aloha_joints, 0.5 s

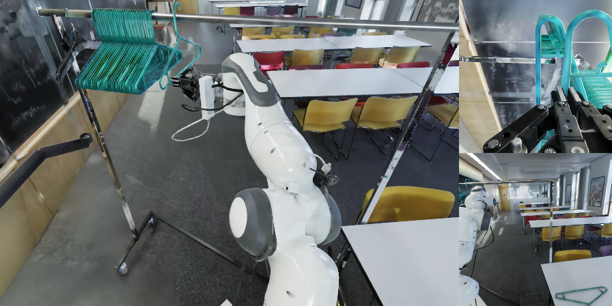R joints 22 28 43 -70 72 124 -3, 332 734 674, -46 89 -2, -1 1 100, 8. Camera -117 -14 994, 55 58 -60, 72 -69 -1
[0.377, 0.492, 0.747, -1.217, 1.260, 2.162, -0.046, 0.10]

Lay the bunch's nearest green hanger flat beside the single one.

[0.374, 0.489, 0.754, -1.220, 1.274, 2.169, -0.062, 0.00]
